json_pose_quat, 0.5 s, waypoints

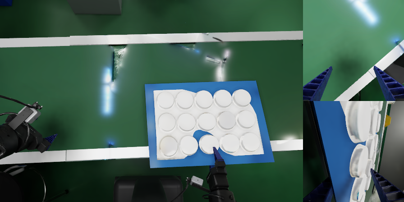R 224 -279 49, 82 3 -57, 57 2 82, 72. L 333 361 173, 31 -23 -92, -63 -78 -2, 94. Camera 300 0 877, 18 -3 -98, 0 -100 3
{"right": {"position": [0.224, -0.279, 0.049], "rotation": [0.323, 0.616, 0.636, 0.335], "gripper": 0.072}, "left": {"position": [0.333, 0.361, 0.173], "rotation": [0.056, 0.924, -0.328, 0.190], "gripper": 0.094}}

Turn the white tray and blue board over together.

{"right": {"position": [0.177, -0.280, 0.068], "rotation": [0.282, 0.636, 0.657, 0.292], "gripper": 0.064}, "left": {"position": [0.335, 0.346, 0.166], "rotation": [0.068, 0.916, -0.343, 0.196]}}
